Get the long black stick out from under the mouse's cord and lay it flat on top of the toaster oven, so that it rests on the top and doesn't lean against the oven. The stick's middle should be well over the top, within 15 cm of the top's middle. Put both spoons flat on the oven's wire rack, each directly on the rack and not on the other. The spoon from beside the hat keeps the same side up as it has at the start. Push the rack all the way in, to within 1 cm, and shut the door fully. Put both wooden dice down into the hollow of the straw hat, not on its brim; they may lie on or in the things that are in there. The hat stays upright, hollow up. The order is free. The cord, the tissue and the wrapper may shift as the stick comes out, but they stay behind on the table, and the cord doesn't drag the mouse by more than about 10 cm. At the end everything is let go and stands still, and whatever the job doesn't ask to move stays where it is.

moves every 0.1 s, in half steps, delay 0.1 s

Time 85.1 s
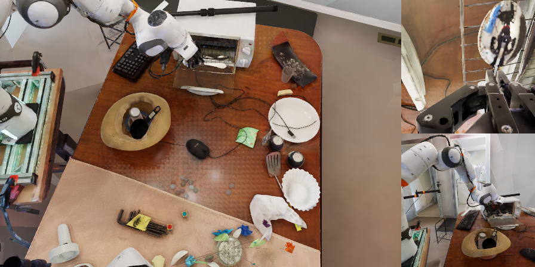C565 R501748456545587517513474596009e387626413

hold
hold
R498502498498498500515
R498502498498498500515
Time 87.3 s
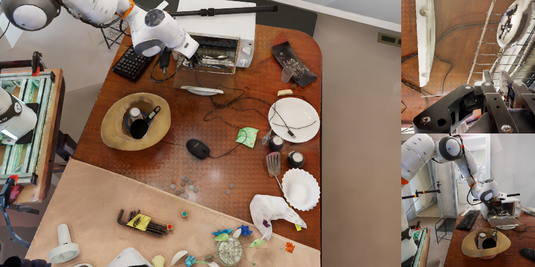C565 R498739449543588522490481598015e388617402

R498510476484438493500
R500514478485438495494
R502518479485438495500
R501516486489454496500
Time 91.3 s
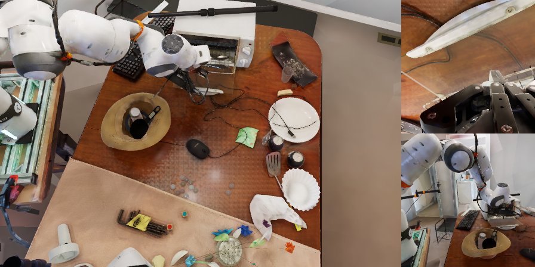C565 R498748441526589537419499559000e398626375

R532532575519490484500
R537512591517496485500
R537504597515500485500
R535500601514500485500
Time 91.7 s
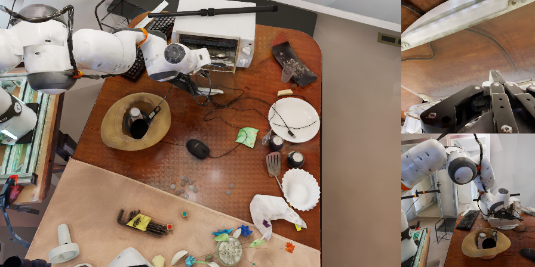C565 R499754449526585545415498552000e401636372

R536500595514502487500
R532500575512504490500
R532500563512506490500
R530502553513506492500
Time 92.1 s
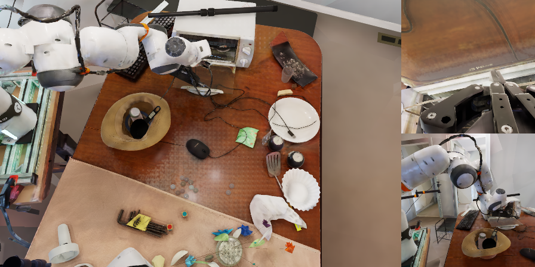C565 R500754461528583549414499550000e402640378

R529502547511506492500
R527500538509506492500
R527500534509506492500
R524500532507508495500
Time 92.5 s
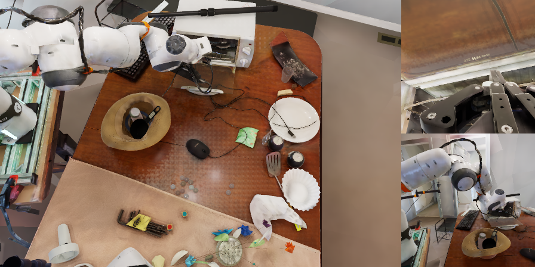C565 R502754466529581551413499550000e402643380

R524500530507508495500
R524500530507508495500
R524500530507508495500
R524500530505508495500
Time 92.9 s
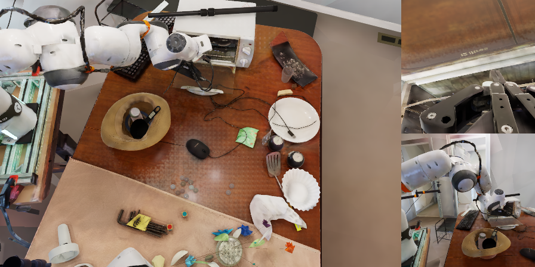C565 R502754469529581551413500550000e402645382

R523500524506508497500
R522500518506508497500
R520500510506510497500
R520498510506508497500
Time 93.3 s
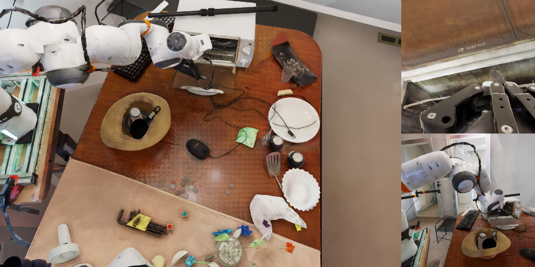C565 R502754472529580552413500550000e402646383

R518498511506508497500
R518498511504508497500
R516500511504508497500
R512498510504506497500
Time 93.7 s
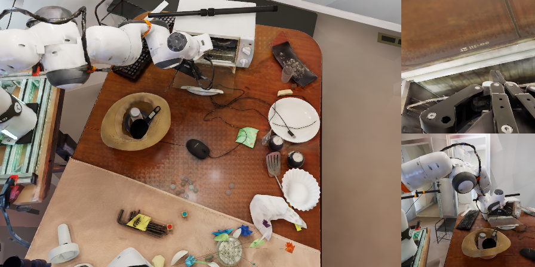C565 R504754471530580552414500551000e402647384

R510498510504504497500
R508496509
R506496509
R503494507
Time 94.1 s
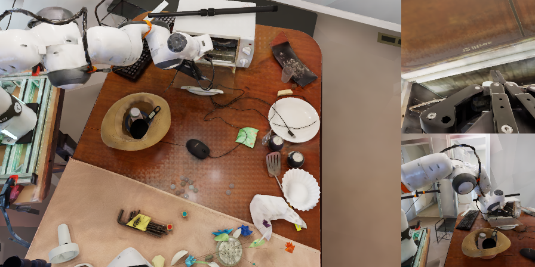C565 R505755472531580552415500552000e402648384

R501494508
R501492508
R501492508
R504486479
R507480450
R510474421
